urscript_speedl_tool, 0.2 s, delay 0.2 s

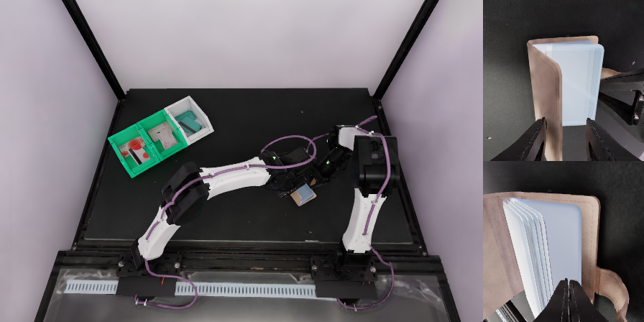R 223 936 445, -53 78 -33, 71 62 35, 0. L 160 878 420, 38 90 21, 79 -44 44, 28. Camera 956, -2 86 51, 100 2 0

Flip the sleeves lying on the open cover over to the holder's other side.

speedl(in_tool([-0.004, -0.010, -0.064, 0.00, -0.01, -0.03]), a=5) # right
rq_move(255) # right
speedl(in_tool([-0.001, 0.009, 0.000, -0.03, 0.02, 0.00]), a=5) # left
rq_move(175) # left
